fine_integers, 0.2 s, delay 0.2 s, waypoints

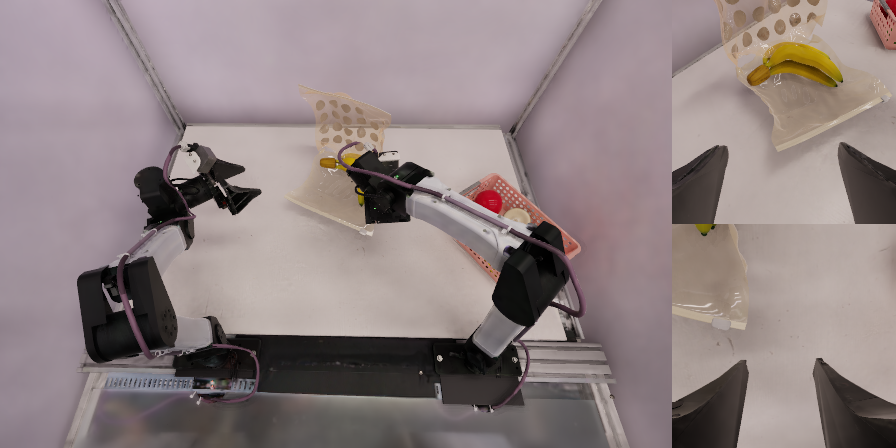R 308 -96 140, 53 -13 -84, 0 -99 15, 47. L 361 242 216, 60 -80 -1, -80 -60 1, 80. Camera -121 16 838, 50 2 -87, 2 -100 -1
30810,-9647,13963,28764,700,8282,4664,36103,24221,21605,16736,-8235,16532,7988

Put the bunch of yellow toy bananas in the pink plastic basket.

35670,-4941,14157,27876,-822,10442,4742,36114,24208,21638,16767,-8192,16475,8000
